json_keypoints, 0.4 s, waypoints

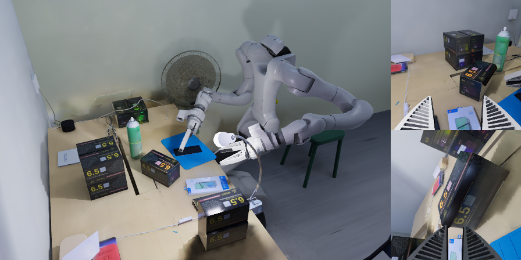R 486 70 110, 62 69 -38, 0 -48 -88, 23. L 375 315 213, 85 -33 -41, -37 -93 0, 75. Camera 841 1251 1062, -28 -78 -56, -94 34 0
{"right": {"points": [411.9, -12.4, 155.2, 486.3, 80.2, 128.2, 486.3, 59.6, 90.9]}, "left": {"points": [272.9, 355.5, 262.0, 357.2, 271.3, 212.5, 392.1, 359.5, 212.8]}}

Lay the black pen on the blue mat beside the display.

{"right": {"points": [433.5, -101.1, 182.7, 534.3, -43.3, 145.5, 532.6, -76.0, 116.1]}, "left": {"points": [273.0, 355.6, 262.1, 357.0, 270.9, 212.5, 392.3, 360.1, 212.8]}}
